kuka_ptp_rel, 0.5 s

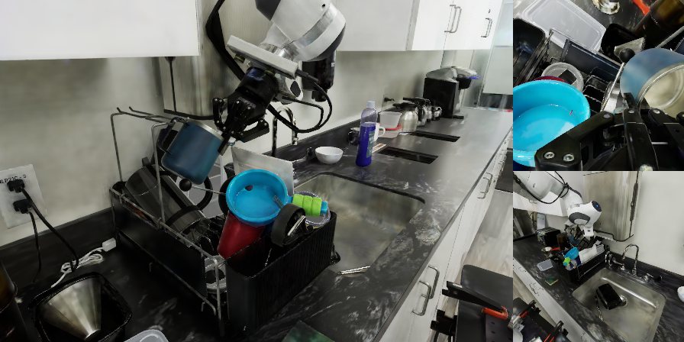R joints -5 13 0 -110 51 117 38, 631 105 291, 13 69 -71, 92 18 35, 6. Camera 254 534 465, 53 -77 -37, -83 -56 -1

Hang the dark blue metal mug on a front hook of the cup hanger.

PTP_REL {A1 -1.14, A2 0.56, A3 1.12, A4 0.81, A5 -0.63, A6 -0.61, A7 0.32}
GRIP(0.0)
